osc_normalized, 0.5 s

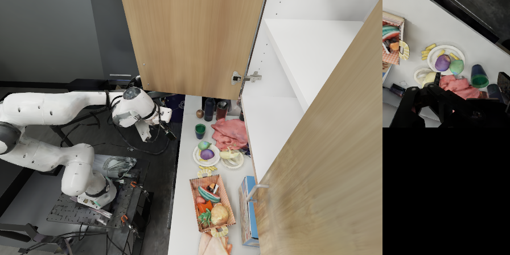R 397 234 294, 34 18 -92, -60 80 -7, 88. Camera 573 -356 1057, -8 65 -76, 99 12 0

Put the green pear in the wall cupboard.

[0.451, 0.116, -0.503, -0.027, 0.047, 0.452, -0.99]
